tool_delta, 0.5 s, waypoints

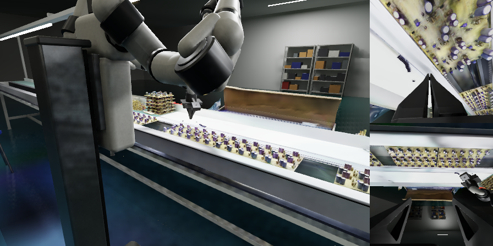R 120 22 749, 34 84 42, -78 0 63, 89. L 31 279 1078, -2 99 13, -97 1 -23, 3. Camera 334, 0 28 96, 100 0 0

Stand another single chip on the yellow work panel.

L557507504499502489497
